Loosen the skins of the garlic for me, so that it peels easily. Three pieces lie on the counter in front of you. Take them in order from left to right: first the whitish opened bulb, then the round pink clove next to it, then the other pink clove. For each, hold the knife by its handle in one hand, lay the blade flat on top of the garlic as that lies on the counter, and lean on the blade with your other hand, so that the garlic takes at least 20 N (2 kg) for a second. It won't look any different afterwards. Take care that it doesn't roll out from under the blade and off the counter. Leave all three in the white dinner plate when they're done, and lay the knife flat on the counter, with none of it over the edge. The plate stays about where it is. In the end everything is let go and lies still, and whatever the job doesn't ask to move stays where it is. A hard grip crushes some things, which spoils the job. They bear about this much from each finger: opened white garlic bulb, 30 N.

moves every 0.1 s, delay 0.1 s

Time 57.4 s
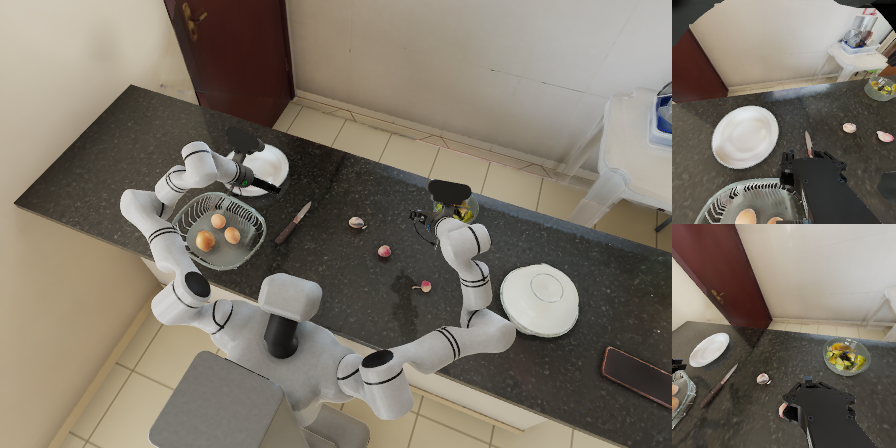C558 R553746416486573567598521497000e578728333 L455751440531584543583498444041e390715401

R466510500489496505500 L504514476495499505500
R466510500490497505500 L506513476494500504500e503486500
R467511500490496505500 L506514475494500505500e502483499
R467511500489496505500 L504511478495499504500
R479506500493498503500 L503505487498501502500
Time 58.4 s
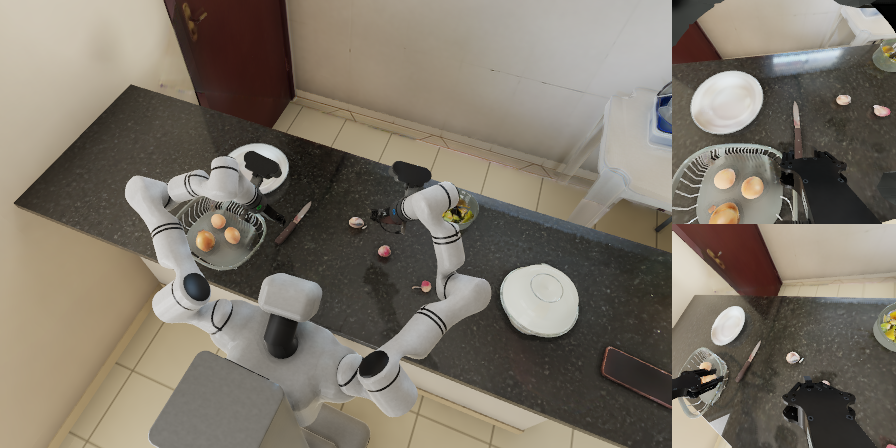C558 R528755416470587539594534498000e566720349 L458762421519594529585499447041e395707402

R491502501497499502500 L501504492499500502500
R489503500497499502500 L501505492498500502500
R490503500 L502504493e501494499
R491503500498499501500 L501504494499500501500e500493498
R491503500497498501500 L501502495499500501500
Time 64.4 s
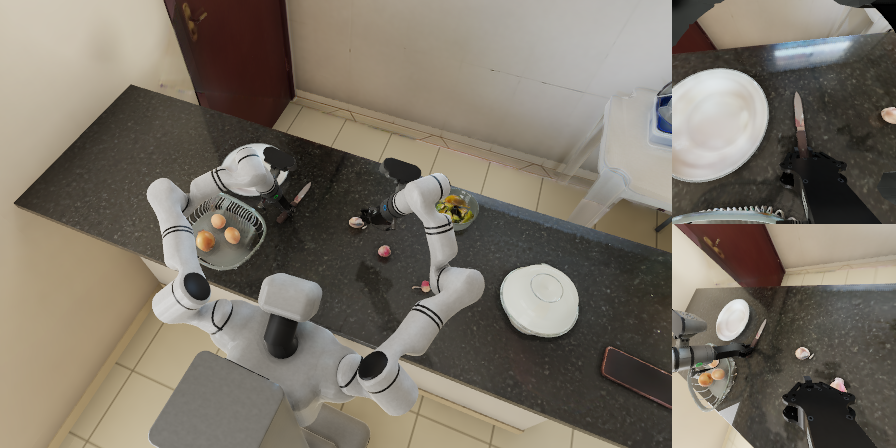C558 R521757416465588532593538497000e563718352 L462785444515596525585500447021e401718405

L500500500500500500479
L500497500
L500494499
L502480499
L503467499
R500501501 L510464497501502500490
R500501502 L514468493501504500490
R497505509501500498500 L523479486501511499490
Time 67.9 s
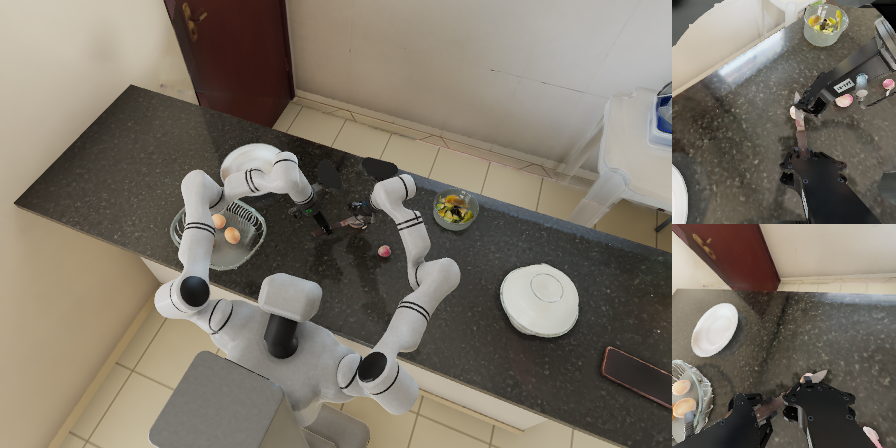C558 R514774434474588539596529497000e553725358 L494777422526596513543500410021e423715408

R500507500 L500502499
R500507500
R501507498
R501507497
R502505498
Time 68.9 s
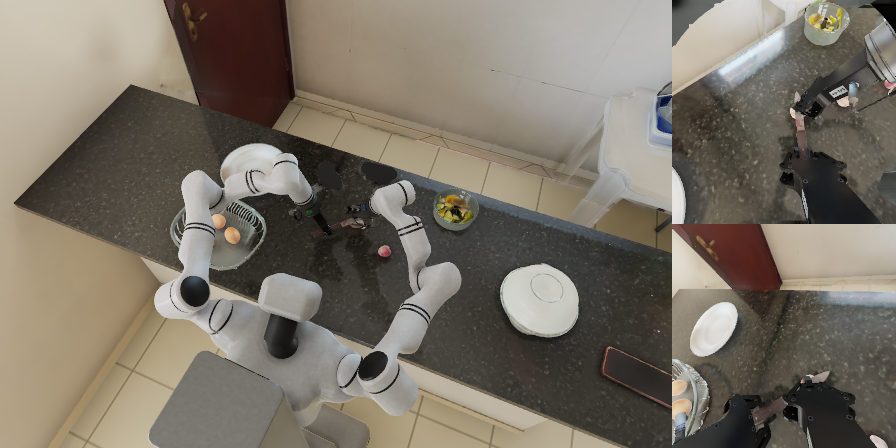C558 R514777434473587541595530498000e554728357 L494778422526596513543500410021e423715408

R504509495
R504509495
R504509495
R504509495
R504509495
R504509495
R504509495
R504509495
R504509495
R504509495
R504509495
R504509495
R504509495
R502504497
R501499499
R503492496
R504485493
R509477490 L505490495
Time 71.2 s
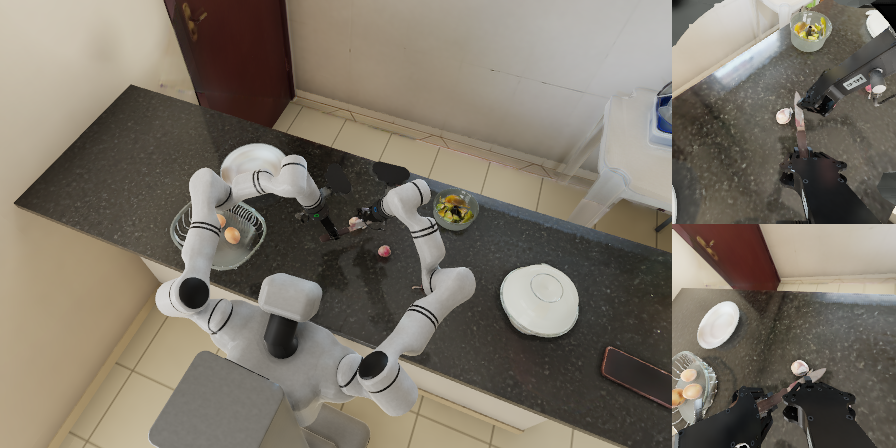C558 R521768424474588539596529498000e561724353 L501772414527596511540500408021e429712407

R517500483 L515500485
R514501486 L513500487500502500490
R514501484501501500500 L513501487500502500490
R517502482 L515500485501504499490
R510501489 L510500491
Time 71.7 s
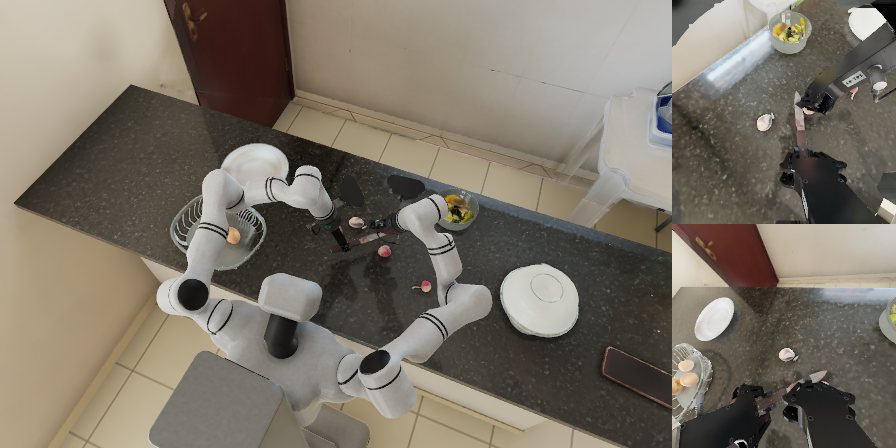C558 R529768414474588540596529497000e569727345 L508773405527596510535500406021e437711405

R508503492 L508502493
R507505492 L507503494
R508506492 L508503493
R506504493 L507503495
R506504494 L506502496
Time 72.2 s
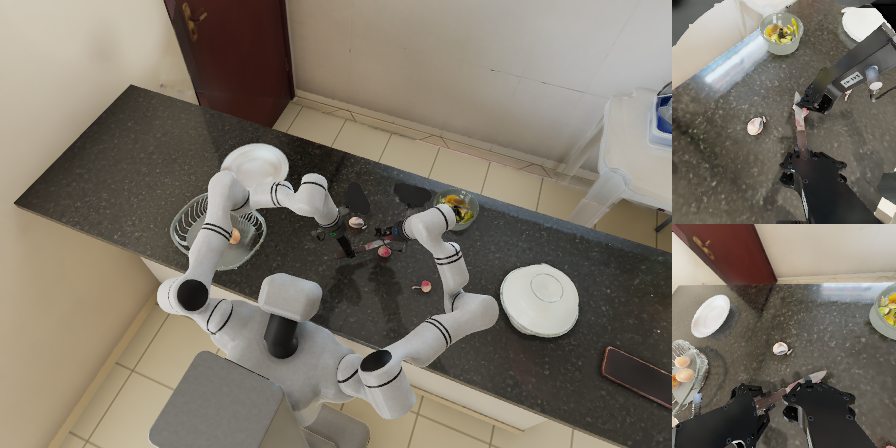C558 R533770410475588540596529497000e572730341 L511774401527596510533500406021e440712404

R506504495 L506502496
R506504495 L506502496
R505503495 L506502496
R503501497 L504501498
L503500499
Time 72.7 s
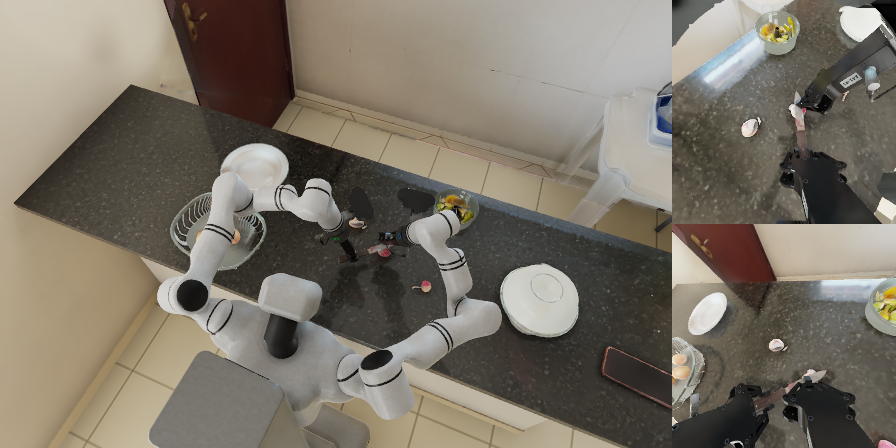C558 R535772408475588540596529496000e574732339 L513775399527596510533500406021e442712404

hold
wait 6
R499505501 L500503501
R498510502 L500506501
R497513503 L499508500
R497512504 L499507499
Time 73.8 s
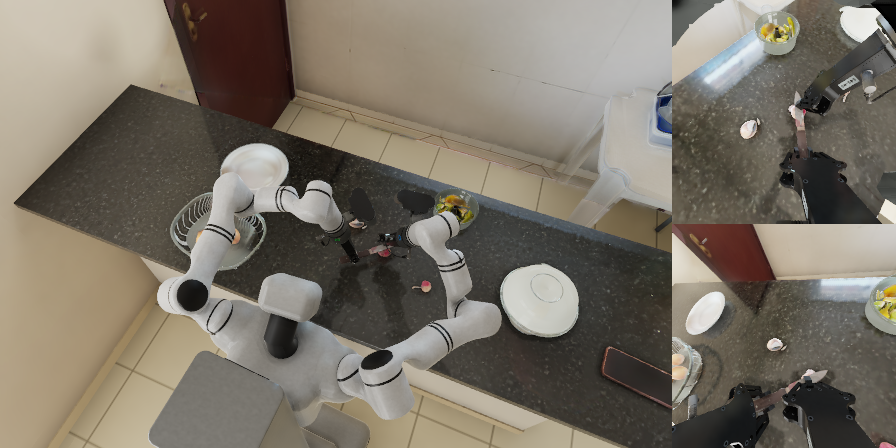C558 R535774408475588540596529496000e574733338 L514777399528595510533500406021e442713404

R497508503 L499505499
R498506501 L500502500
R499506501
R500507499
R500507498
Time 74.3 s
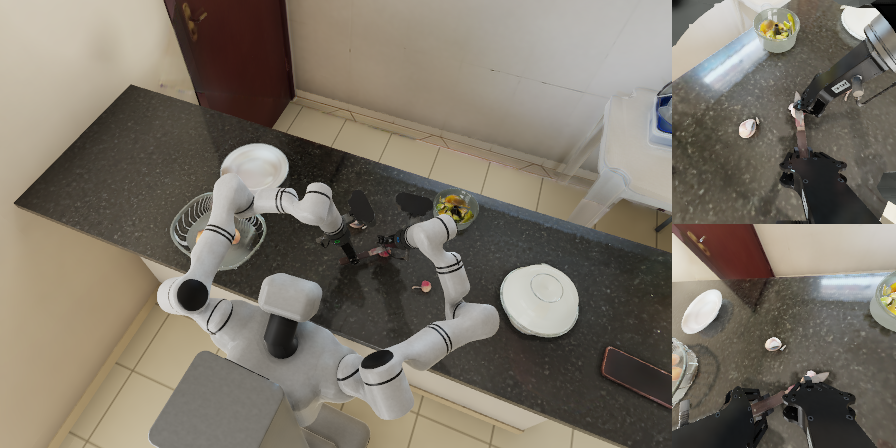C558 R535777409475588540596529496000e574735338 L514778399528596510533500406021e442714404

R500508497
R501509496
R501508496
R501508496
R501508496
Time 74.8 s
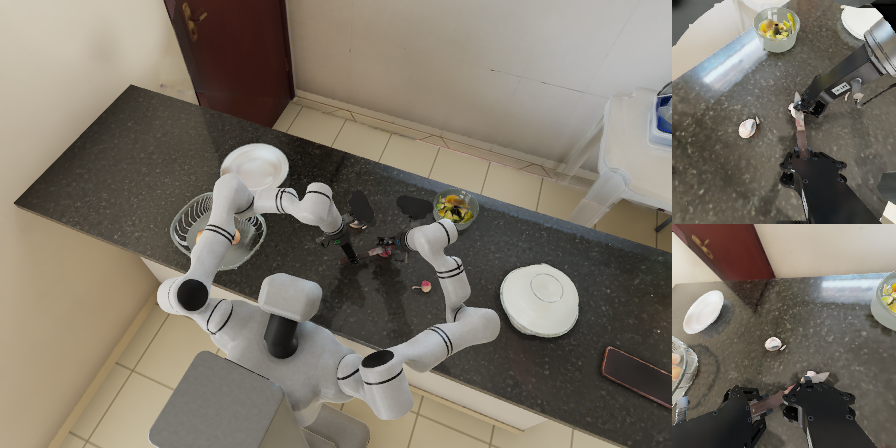C558 R535778409474587542596529497000e574737336 L514778399528596510533500406021e442714404

R501507496
R501507496
R501507496
R501507496
R501507496
R501507496
R501507496
R501507496
R501507496
R501507496
R501507496
R501507496
R500503498
R499499500
R501491497
R502484495
R508478492 L505492494
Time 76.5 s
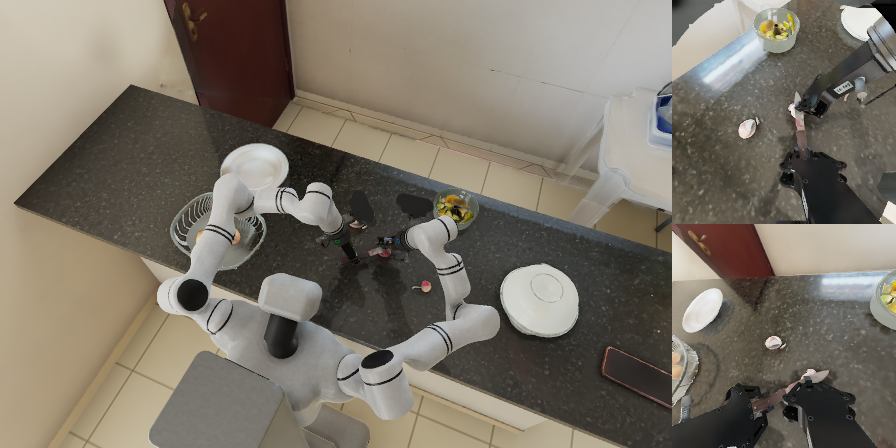C558 R535776408475588539596529497000e574735337 L514778399528595510533500406021e443713404

R513477488 L511483489
R520485482 L518486481500502500490
R523494478 L521494478500504501490
R526500475 L523500476500505501490
R525501475 L523502476500504500490
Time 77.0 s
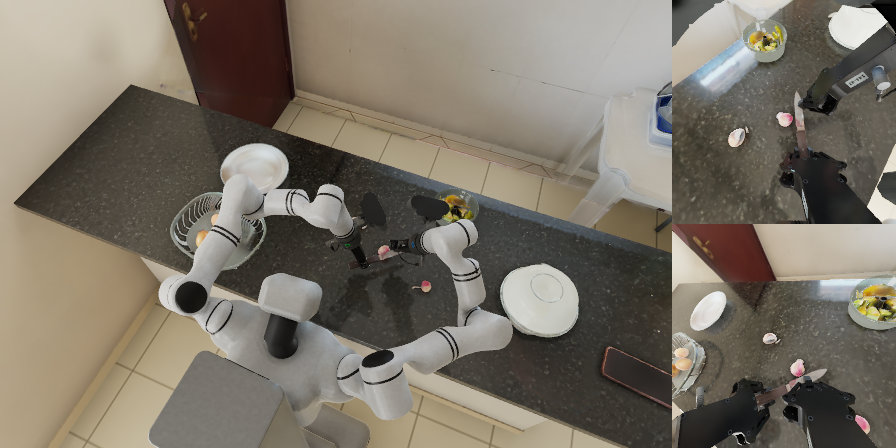C558 R543769399474588540596529497000e579731331 L522773392528596509531500405021e450710400

R525502475 L523503476500504500490
R525502475 L523503476500504501490
R515502485 L513502485
R513503487e507496480 L511502487
R514503486e507496477 L513503488500502500490
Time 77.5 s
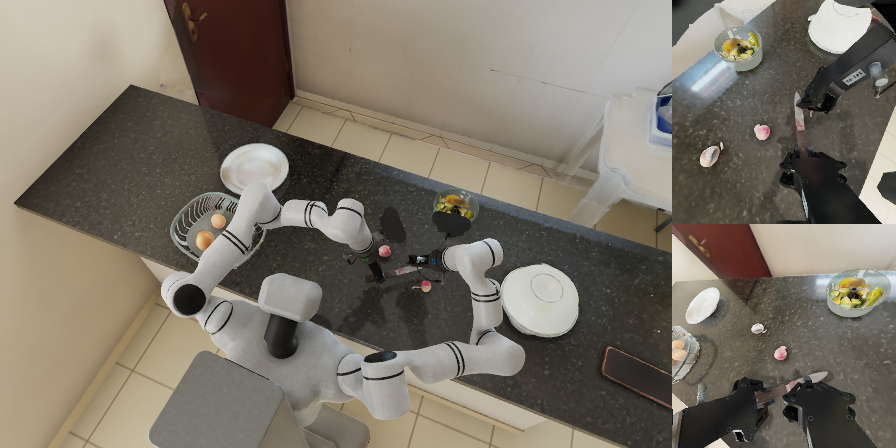C558 R553769389474588540596529497000e583732319 L532774382528596507526500403021e460709393

R517503485500501499500 L514504485
R509501492 L507503492
R507504494 L505504493
R507505494 L506505494
R506506494 L506505493
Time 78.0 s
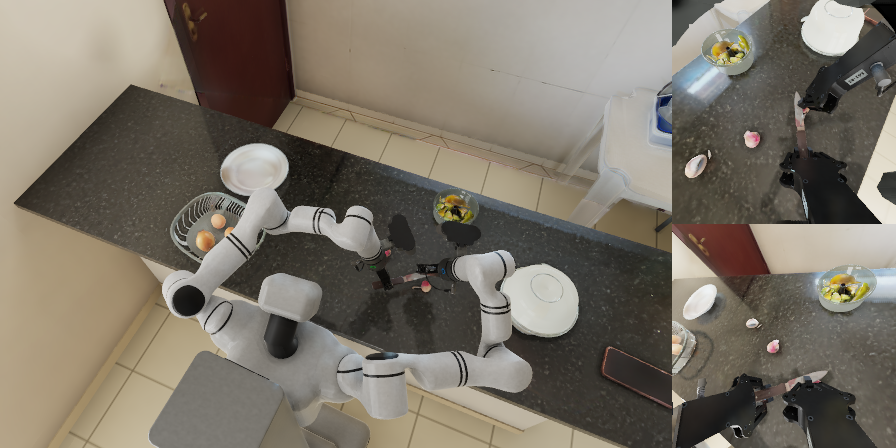C558 R559771383475588540596528497000e585732312 L537775377529595507524499403021e464709389

R505505495 L505504495
R504504496 L504504495
R504504497 L504504495
R503504497 L504504495
R503504497 L503504496
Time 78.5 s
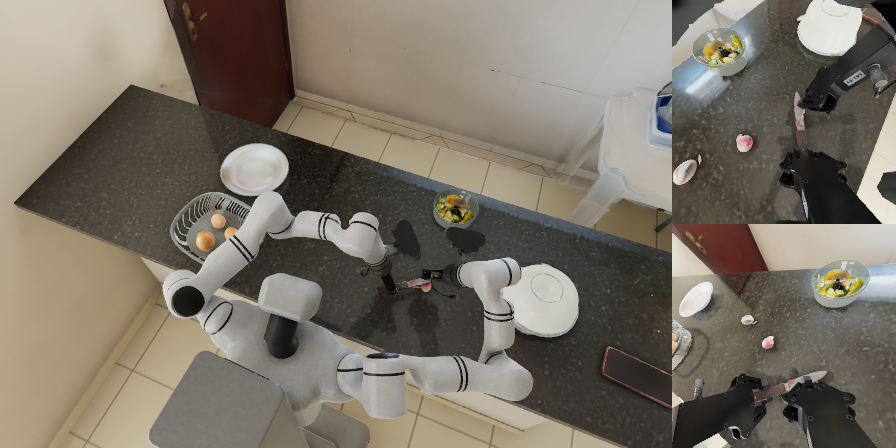C558 R562773381476589540596528497000e586734308 L539777374529595507524499403021e466709387

R501502499e501498494 L501503498
Re501497496
hold
hold
hold
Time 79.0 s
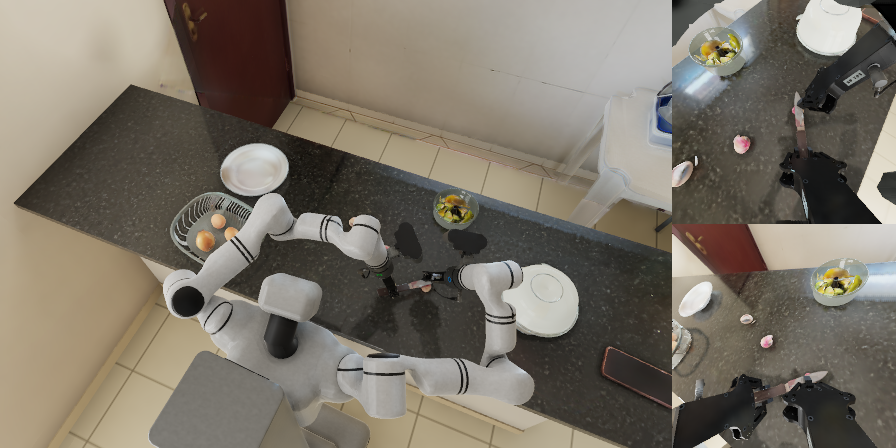C558 R562773380475588540596528497000e586734306 L540777374529596507524500403021e467710386

hold
R499505502 L500503500
R498510504 L500506500
R497513504 L500507500
R497511503 L499507500
R498508502 L499505499
R499506501 L499503499
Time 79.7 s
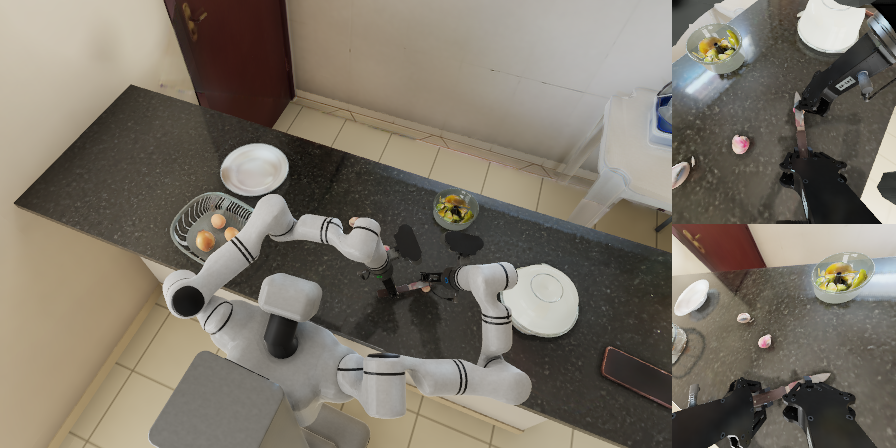C558 R561778382475588540596528497000e585736306 L540780374529596507524500403021e467711386

R499506501
R500506499
R500506498
R501506497
R501507496
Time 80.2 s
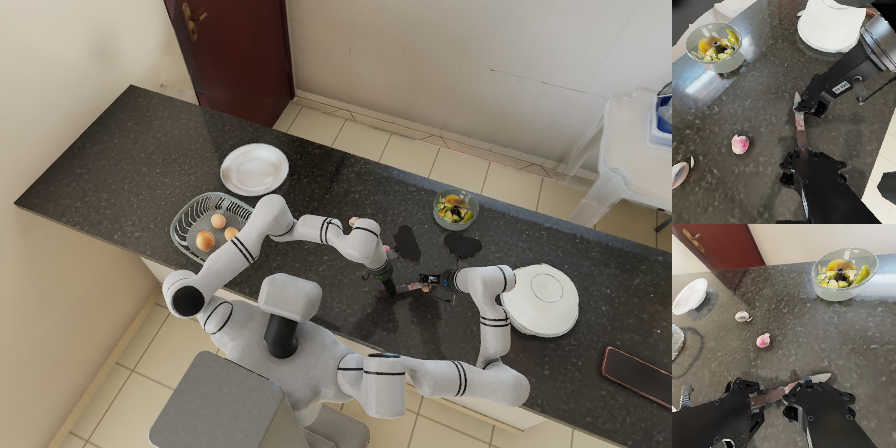C558 R561780382475588540596528497000e585738306 L540780374529595507524500403021e467711386

R501506496
R502506496
R502505496
R502505496
R502505496
R502505496
R502505496
R502505496
R502505496
R502505496
R502505496
R502505496
R502505496
R502505496
R502505496
R501502498
R501498500
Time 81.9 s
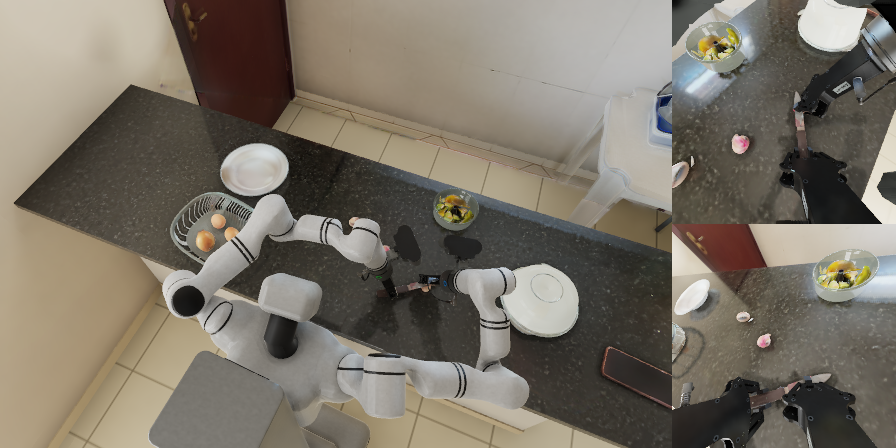C558 R561780382475587541596529498000e584738305 L540781374529596507524500403021e467711386

R503491497
R504484494
R505477493 L495492506
R505474493 L492484508
R507469493 L483483514501496500490
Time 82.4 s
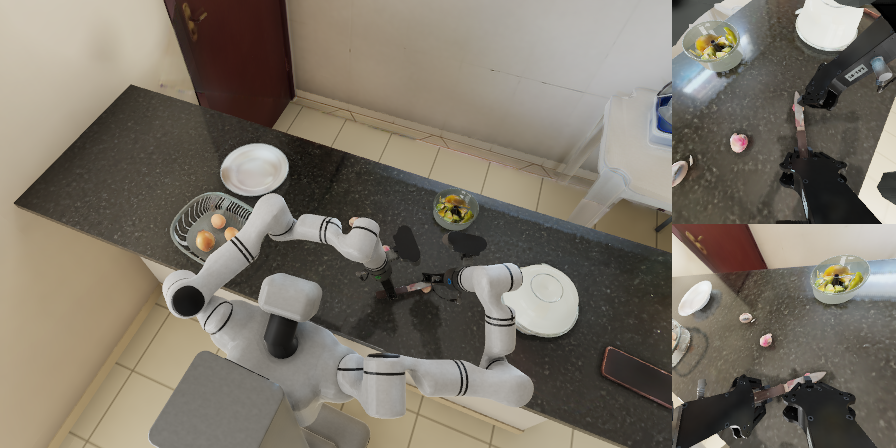C558 R562774379475588540596529497000e586734305 L539779373528596506523499403021e466711387

R507466491 L474487518501492500490
R511466492 L469493522501489500490
R514467493 L469496522501488499490
R520469496e502467493 L468497522501489500490
R524472497e501466492 L468498522501489500490
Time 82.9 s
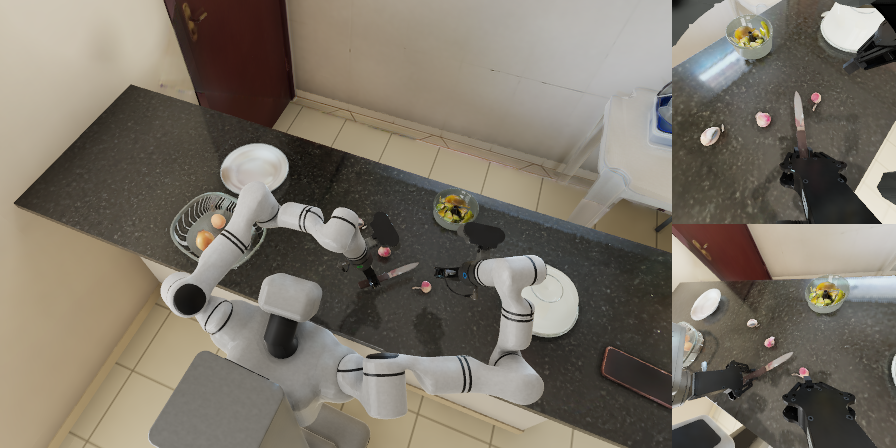C558 R567758375475588539596529497000e587722306 L525775380527596510538499408021e457709395

R530476498 L468498522501488499490
R531480497 L467498522501488500490
R532486494 L468498522501488500490
R533490491e497480495 L468498522501488500490
R533494488e497480494 L467499522501489500490
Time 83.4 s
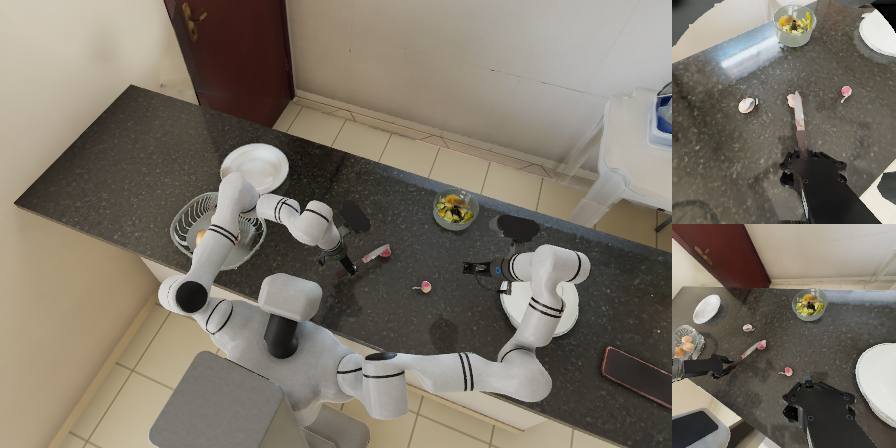C558 R583749373475588539596528498000e587710304 L509775389524596516556500417021e445710402

R534493488 L467499522501488500490
R519495494 L467498522501488500490
R505497499 L468498522501488499490
R500499500 L467500522501487499490e472505506
L467502521501487500490
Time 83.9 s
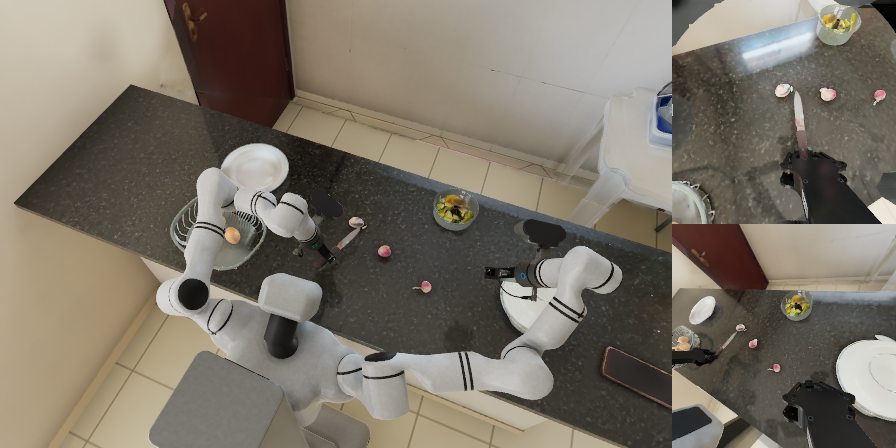C558 R593747369475588540596528497000e586705303 L492775398521596521572499430021e432711406

Re499493494 L470508519501491501490
Re498492493 L475510517500495500490
R501498500 L481509513500496500490
R500500500 L486509510501497500490
L490510508
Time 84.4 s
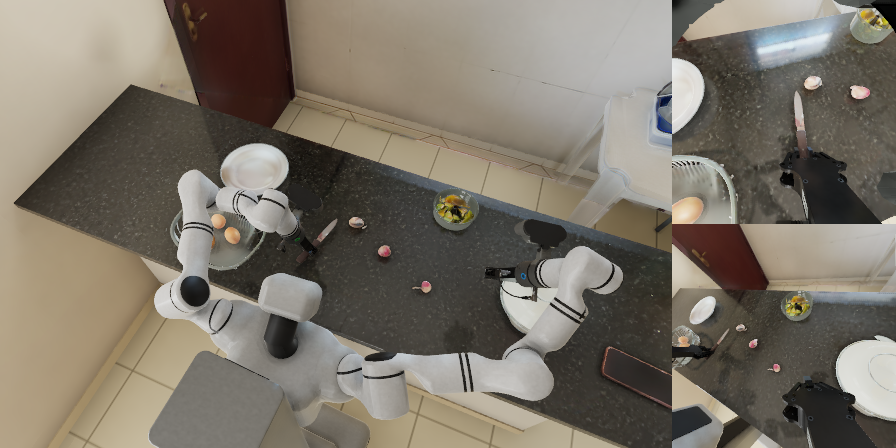C558 R593747369475588540596528497000e586703302 L480779405518596522579500438021e420715408

L491510507
L493508506
L494507506
Re498493495 L496504505
Re498493495 L496503505
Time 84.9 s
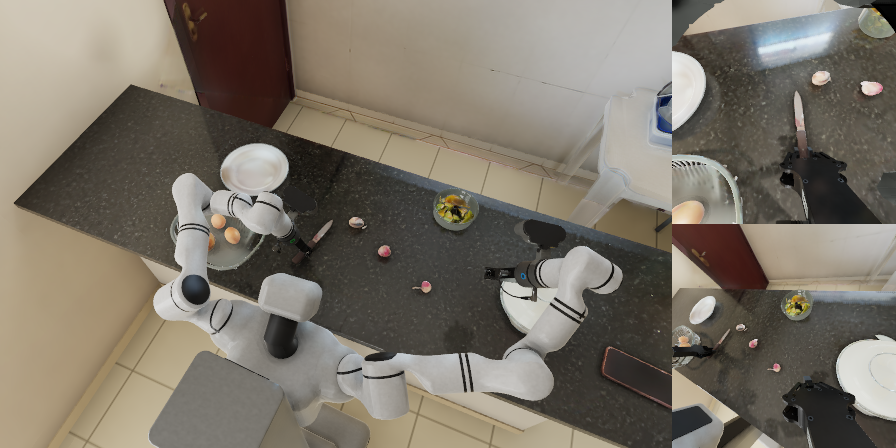C558 R593747369475588540596529497000e586703302 L477783407518596523579500438021e416718408

R501498500 L496504505
L494505505
L495505505
L497503504
L498501503
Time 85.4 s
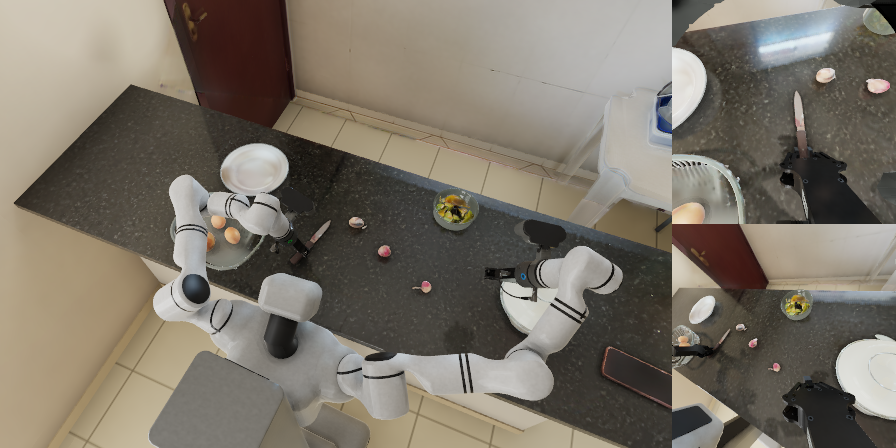C558 R593747369475588540596528497000e585701301 L475785408518596523579500439021e414719408

L499500503
L499500503
L499499503
L499499503
L499500503
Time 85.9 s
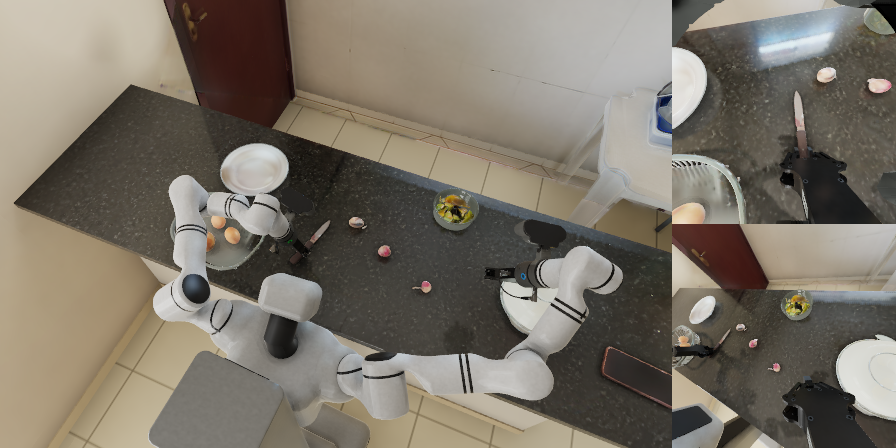C558 R593747369475588540596528497000e585701301 L475785408518596523579500439021e413720408

hold
hold
hold
hold
L500500500500500500519
L500500500500500500519
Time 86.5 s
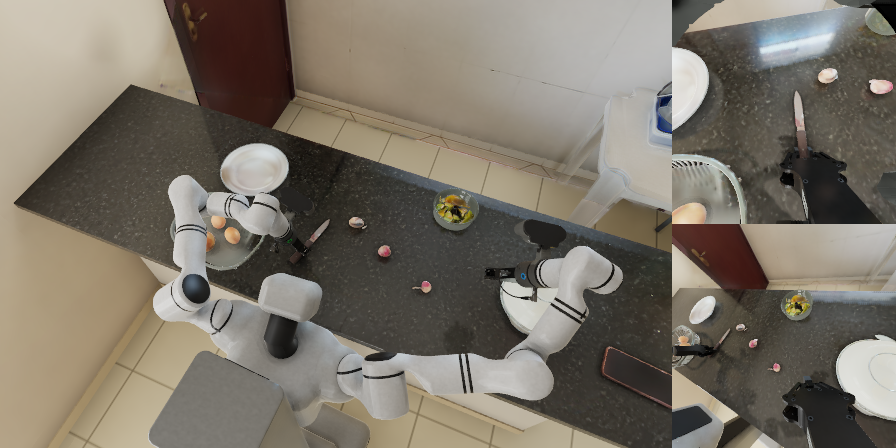C558 R593747369475588540596528497000e585701301 L475785409518596523579500439022e413719408

L500500500500500500516
hold
hold
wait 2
L498485497
L497471495
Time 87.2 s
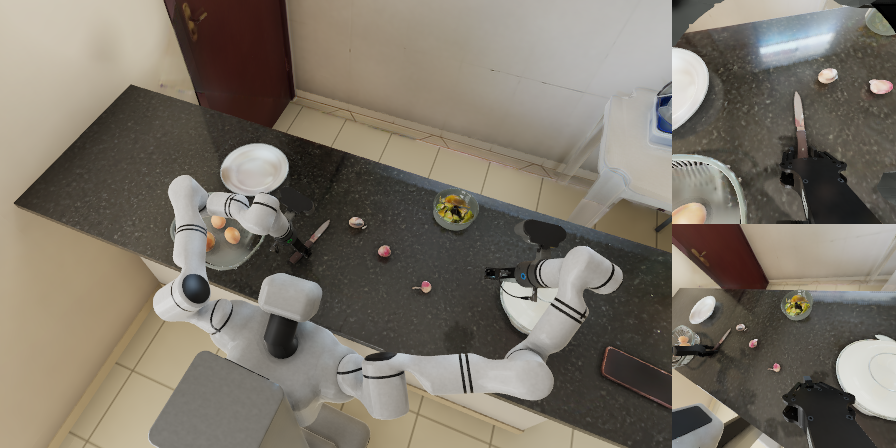C558 R593747369475588540596528497000e585701301 L475784408517596523579500439039e413718408

L498464497
L498464497
L508471505502505497500
L518478512503511495500
L524489517503513495500
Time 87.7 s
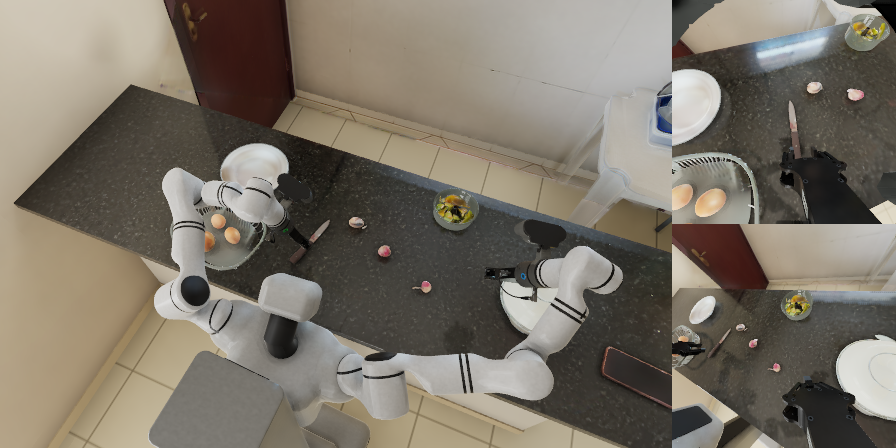C558 R593747369475588540596528497000e585701301 L476769408521595523575500434039e414710407

L528496520504513495500e498506500
L530500519503513494500
L530501519503514494500
L528503519503515494500
L528503518503516493500
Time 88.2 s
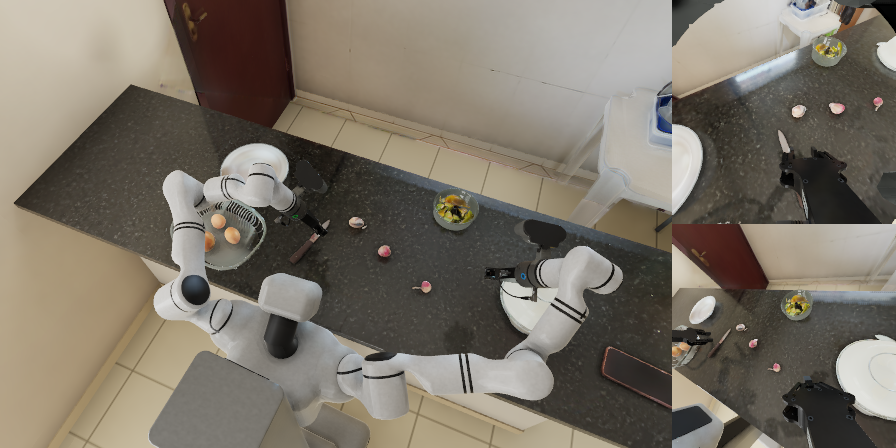C558 R593747369475588540596528497000e585701301 L491767418536590523554500416039e413713408

L525505516502512494500
L522505514500507496500
L518505510500505498500
L510503504
L508504502500503499500
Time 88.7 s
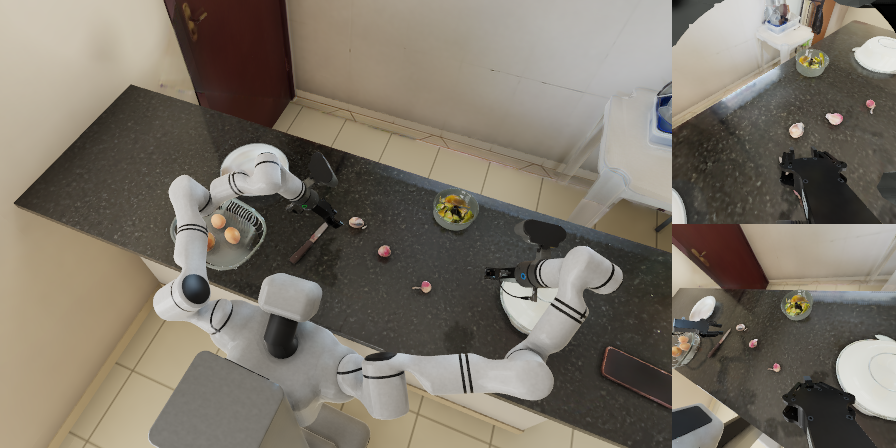C558 R593747369475588540596528497000e585701301 L501769426546587519539499408039e415719408

L509506504501504499500
L509506505500503499500
L507505503500502499500
L506504502500502499500
L506505502
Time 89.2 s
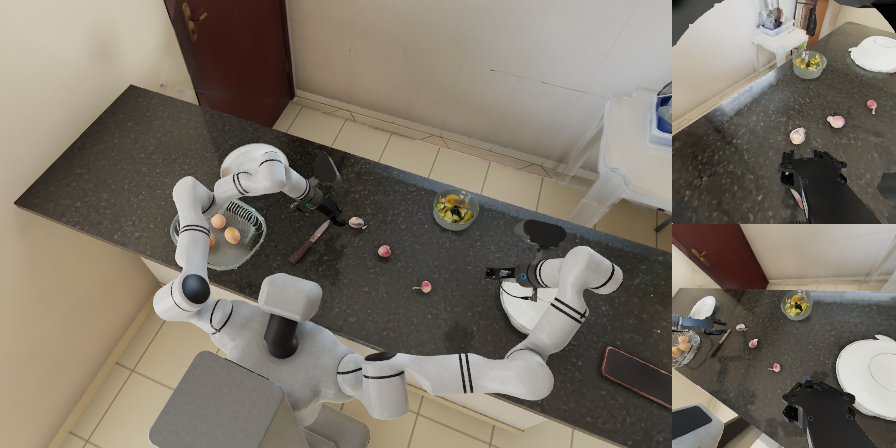C558 R593747369475588540596528497000e585701301 L505771428549586518533500406039e416721408

L506505503500502499500
L506504502500503499500
L504503501
L502501499
L501500498
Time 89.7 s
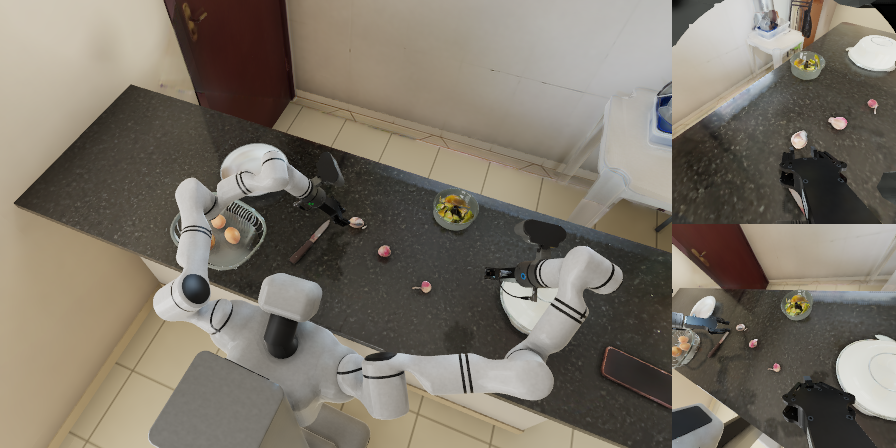C558 R593747369475588540596528497000e585701301 L507772430550585516530500405039e417723408

hold
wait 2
L509508501500500500523
L515514503500500500523
L514513502500500500514
L511510501
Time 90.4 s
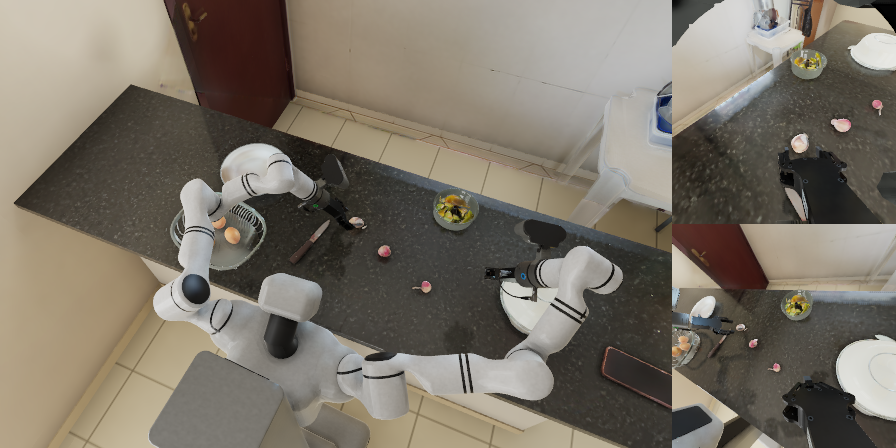C558 R593747369475588540596528497000e585701301 L511776431550585516531500405060e420724408

L508510502
L507510502
L506509501
L504507500
L504506501
